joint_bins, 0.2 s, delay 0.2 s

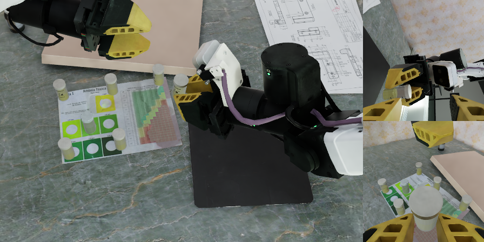R joints 34 89 37 31 -26 -11, 309 -8 146, 45 83 -32, 88 -47 1, 19. L joints -8 121 100 -68 84 12, 362 54 221, -22 -97 -11, -25 -6 97, 43. Camera -112 2 711, 55 -1 -83, 0 -100 1

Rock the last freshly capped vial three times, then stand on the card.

128 129 128 128 127 128 0 128 128 128 129 128 127 118
